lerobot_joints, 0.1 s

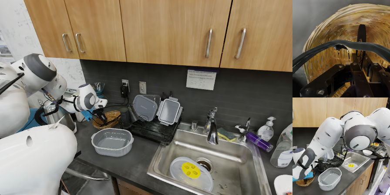R joints 58 63 -30 -91 27 149 49, 612 320 153, 17 -14 -98, 49 87 -4, 15. Camera -53 -329 820, 81 36 -47, 38 -92 -5
{"j1.pos": 57.6, "j2.pos": 62.9, "j3.pos": -30.0, "j4.pos": -90.5, "j5.pos": 26.5, "j6.pos": 148.8, "j7.pos": 49.1, "grip.pos": 16}

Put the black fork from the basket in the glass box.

{"j1.pos": 58.3, "j2.pos": 60.8, "j3.pos": -30.5, "j4.pos": -92.3, "j5.pos": 26.4, "j6.pos": 147.8, "j7.pos": 48.6, "grip.pos": 1}
